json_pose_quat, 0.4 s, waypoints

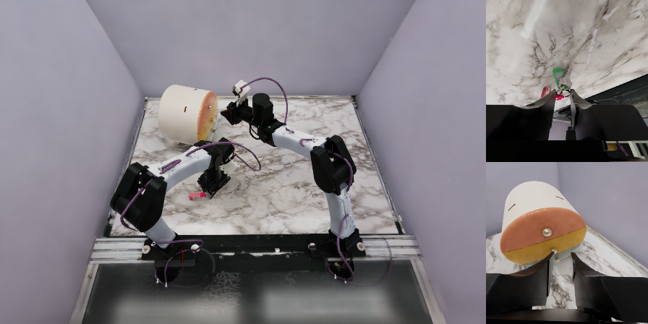R 497 101 205, 62 78 -9, 78 -62 -1, 34. L 204 170 56, -3 0 -100, -72 -70 2, 30. Camera -113 44 852, 49 -1 -87, -1 -100 0
{"right": {"position": [0.497, 0.101, 0.205], "rotation": [0.298, -0.665, -0.316, -0.607], "gripper": 0.034}, "left": {"position": [0.204, 0.170, 0.056], "rotation": [0.006, 0.921, -0.389, -0.012], "gripper": 0.030}}

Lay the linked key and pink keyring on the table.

{"right": {"position": [0.497, 0.100, 0.212], "rotation": [0.298, -0.661, -0.314, -0.613]}, "left": {"position": [0.183, 0.194, 0.035], "rotation": [-0.010, 0.925, -0.380, -0.018], "gripper": 0.015}}
